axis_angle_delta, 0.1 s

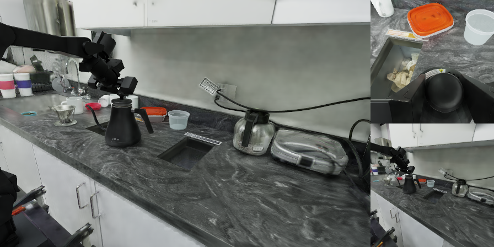R 457 99 204, 74 17 -66, 21 -98 -1, 33. Camera -42 -482 357, 82 46 -34, 51 -86 7

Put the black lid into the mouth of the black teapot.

position: -0.1 0.0 -0.9; rotation: 0.19 -0.98 0.03 0.6; gripper: 2.0
